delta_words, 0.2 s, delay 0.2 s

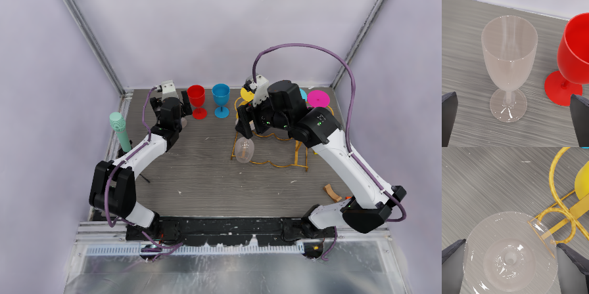R 63 602 428, -61 54 58, 73 10 68, 69. L -217 742 618, -21 26 94, 97 -4 22, 87. Camera 973, -3 87 49, 100 3 0

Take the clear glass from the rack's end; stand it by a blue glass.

R right 28 up 28 near 32 tipnear 3 cw 7 tipleft 12 close 14 L right 21 up 40 near 27 cw 1 tipright 12 open 1
